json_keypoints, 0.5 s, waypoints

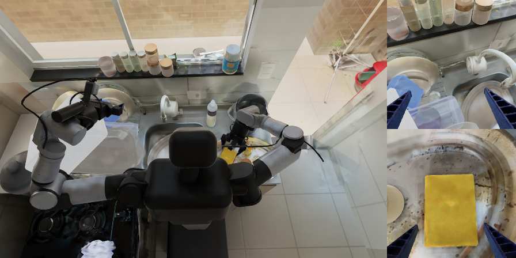R 263 -236 167, -43 26 -87, 52 86 0, 90. L 336 327 598, 80 -19 -57, -25 -97 -2, 103. Camera -188 -35 1296, 48 1 -88, -2 -100 -2
{"right": {"points": [314.3, -267.2, 271.4, 234.8, -282.9, 167.2, 291.5, -188.9, 167.7]}, "left": {"points": [240.4, 350.0, 666.5, 320.7, 267.0, 596.8, 351.9, 386.3, 599.8]}}

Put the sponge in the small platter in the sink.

{"right": {"points": [300.4, -259.7, 245.6, 219.1, -278.5, 141.3, 279.7, -177.9, 142.0]}}
